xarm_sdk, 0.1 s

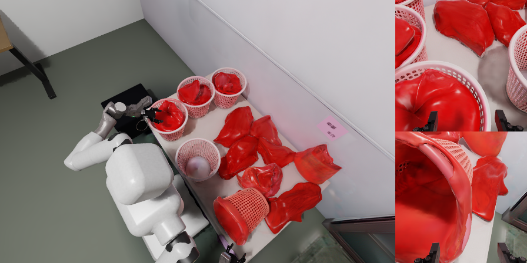R 196 -427 340, 89 13 -43, 30 -89 34, 70. L 259 445 525, 75 -30 -60, -39 -92 -3, 70. Camera 77 -215 1576, 26 37 -89, 81 -58 0
right.set_servo_cartesian([196.3, -427.5, 340.5, 141.8, -56.6, 51.6])
right.set_gripper_position(850)
left.set_servo_cartesian([259.4, 444.5, 525.0, -177.2, -53.3, -25.2])
left.set_gripper_position(850)

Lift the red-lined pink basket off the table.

right.set_servo_cartesian([210.9, -425.2, 334.3, 141.6, -56.6, 51.8])
